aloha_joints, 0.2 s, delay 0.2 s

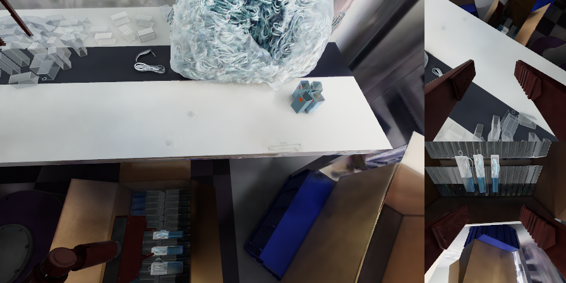R joints 35 65 -53 -95 -130 -46 141, 418 -414 497, 19 -17 -97, 66 75 0, 67. L joints -36 75 -31 -75 -93 92 40, 545 105 911, -7 -50 -86, -99 15 0, 53. Camera 622 -505 1169, 28 30 -91, 73 -68 0
[-0.631, 1.313, -0.543, -1.316, -1.621, 1.603, 0.690, 0.57, 0.617, 1.138, -0.925, -1.654, -2.270, -0.805, 2.460, 0.73]

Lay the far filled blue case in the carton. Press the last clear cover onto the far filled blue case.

[-0.631, 1.313, -0.543, -1.316, -1.621, 1.603, 0.690, 0.57, 0.663, 1.125, -0.925, -1.699, -2.255, -0.819, 2.456, 0.74]
